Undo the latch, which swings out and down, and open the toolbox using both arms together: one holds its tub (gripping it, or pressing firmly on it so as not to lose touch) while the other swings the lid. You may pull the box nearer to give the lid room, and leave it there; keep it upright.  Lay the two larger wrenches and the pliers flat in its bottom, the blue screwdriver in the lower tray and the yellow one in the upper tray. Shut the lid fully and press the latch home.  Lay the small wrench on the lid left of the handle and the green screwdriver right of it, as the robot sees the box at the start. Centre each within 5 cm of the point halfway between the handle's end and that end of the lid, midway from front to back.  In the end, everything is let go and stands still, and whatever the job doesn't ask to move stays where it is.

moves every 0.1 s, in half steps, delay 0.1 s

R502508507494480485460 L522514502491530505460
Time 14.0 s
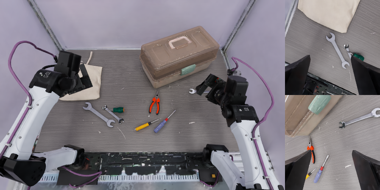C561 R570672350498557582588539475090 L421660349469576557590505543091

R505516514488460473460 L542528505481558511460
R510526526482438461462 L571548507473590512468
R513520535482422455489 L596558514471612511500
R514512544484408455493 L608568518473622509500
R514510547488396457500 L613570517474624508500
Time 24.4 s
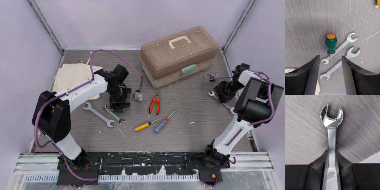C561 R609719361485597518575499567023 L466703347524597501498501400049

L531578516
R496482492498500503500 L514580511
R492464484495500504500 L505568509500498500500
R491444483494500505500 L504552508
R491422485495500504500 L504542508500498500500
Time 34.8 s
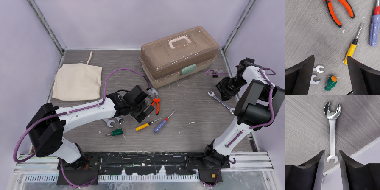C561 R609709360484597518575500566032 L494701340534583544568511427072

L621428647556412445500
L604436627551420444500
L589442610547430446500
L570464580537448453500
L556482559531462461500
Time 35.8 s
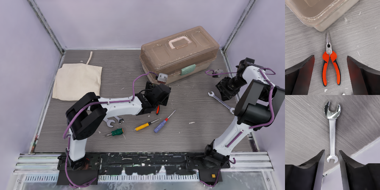C561 R609709360484597518575500566032 L517703365525557578595501469072

L507474508509490492500
L507474508509492492500
L507474508511492493500
L507474508508492493500
L507476508508494493500
L505480506505496496500
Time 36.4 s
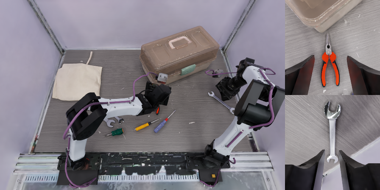C561 R609709360484597518575500566032 L517702365524555580596500471072

L505482506
L506486505
L504490501
L503496500
hold
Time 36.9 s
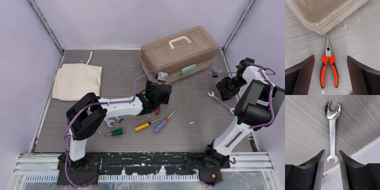C561 R609709360484597518575500566032 L518700366523553582596500473072

hold
L493518502501492496500
L485540506503484492500
L488560506502488494500
L490588500500494500500
L488602493495498506500
L485598491494500508500
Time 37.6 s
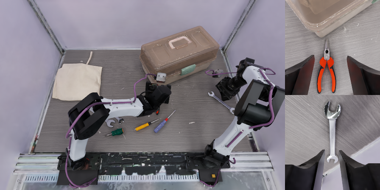C561 R609709360484597518575500566032 L518703367522549584597495477072

L481578488494500508500
L484564488495500506500
L484558488496500505500
L485562486495500506500
L479562484494500508500
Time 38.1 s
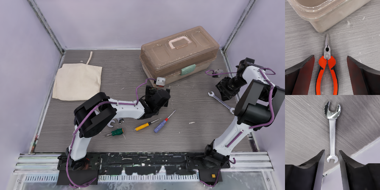C561 R609709360484597518575500566032 L518711367522550584597496477072

L479556484493500509500
L478548486494500511500
L481542488494500508500
L481542488495500509500
L481542488494500511500
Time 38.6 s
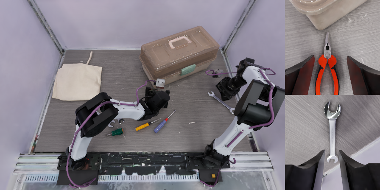C561 R609709360484597518575500566032 L518713367522550584597496477072

L480542487494500511500
L481540488494500511500
L485528491495498506500
L492510497
hold
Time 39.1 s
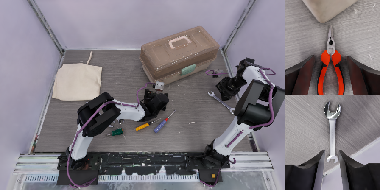C561 R609709360484597518575500566032 L515718365520553582597499477072

hold
L498498499500500500460
L500498500500500500460
L500498500500500500460
L500498500499500502460
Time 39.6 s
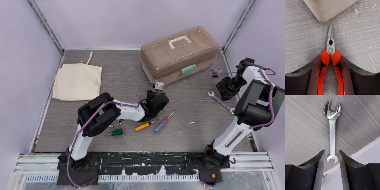C561 R609709360484597518575500566032 L515718365519553583598499478044

L500498500499500502460
L500498500499500502460
hold
hold
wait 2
L492474497498500506490
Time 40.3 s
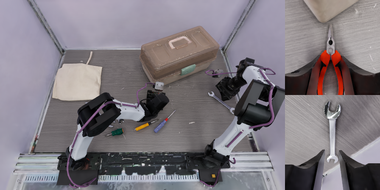C561 R609709360484597518575500566032 L515718365519553582598499478044

L485450491495500509490
L494428488498504506490
L509408489504508501490
L547394478513522493490
L576386468519534489490
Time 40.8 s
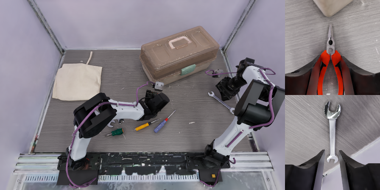C561 R609709360484597518575500566032 L512716362515559579597507477044

L604394429512562491490
L623404398502584494490
L628420361484606495490
L626434335469620494490
L632438344481602482490
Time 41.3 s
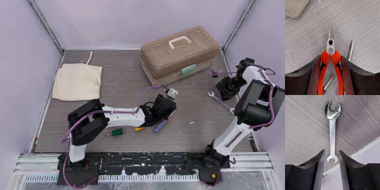C561 R609709360484597518575500566032 L526707344541563566581508442044

L638434359496578469490
L627446389513544457490
L621454416525518446490
L592488453521506453490
L557532479514500465490
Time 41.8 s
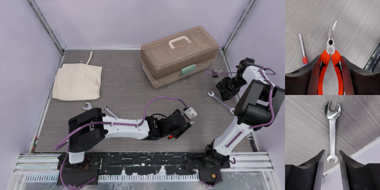C561 R609709360484597518575500566032 L545704318567560543553500415044

L528544499508498481490
L517532508504498485490
L522506514504498482490
L527492514504500478490
L529494515503500477490
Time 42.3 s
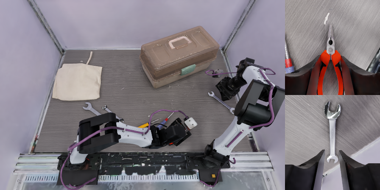C561 R609709360484597518575500566032 L546716314568559544553503415044

L525504514503500480490
L520502513504500482490
L518496509502500484490
L520484510504500482490
L517484511502500484490
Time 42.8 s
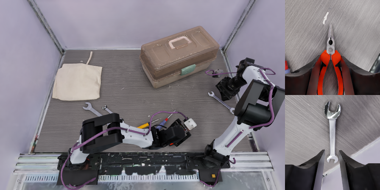C561 R609709360484597518575500566032 L546719315568558544553502415044

L517486511502500484490
L519484512502500484490
L517486511502500484490
L517486511502500484490
L518484509502500484490
L518484506503500487490
L515484507501500488490
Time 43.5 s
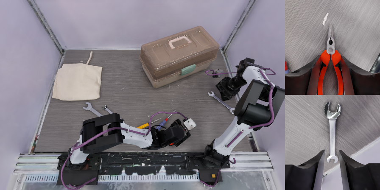C561 R609709360484597518575500566032 L547718315570556544553501415044

L514486505502500491490
L509488505501500493490
L506492502
L504496498
hold
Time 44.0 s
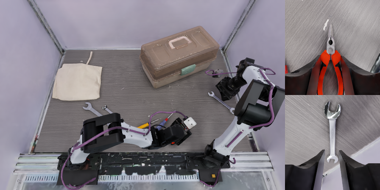C561 R609709360484597518575500566032 L549717316572553545553500415044

hold
hold
R494472498500496500534 L500500497499502502518
R486442495503490500534 L500500497499502502518
R475414529531474489525 L501500498500502500517
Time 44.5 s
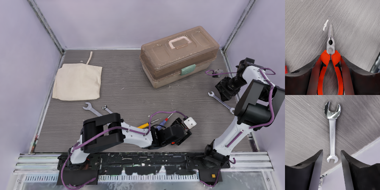C561 R609709360484597518575500566052 L549717316572552545553499415051

R468388571562456475500 L501498498
R449384595584444467500 L492480497499500504500
R435404596590438466500 L485464496497500510500
R421424588587438464500 L474436498499498512500
R414428588587436464500 L469404501498496509500
